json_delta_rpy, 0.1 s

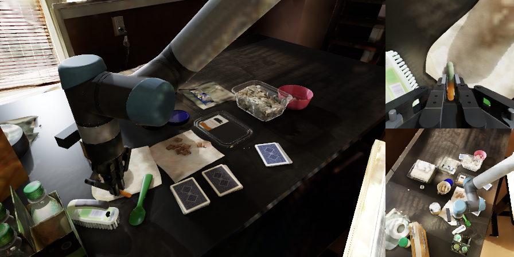R 583 292 28, 0 0 -100, 22 -98 -1, 10. Camera 190 499 473, 50 -64 -58, -80 -60 -3

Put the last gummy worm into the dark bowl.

{"arm": {"position": {"x": 2.2, "y": -5.2, "z": 19.0}, "rotation": {"roll": 0.0, "pitch": 0.1, "yaw": 0.9}, "grip": 0.00}}
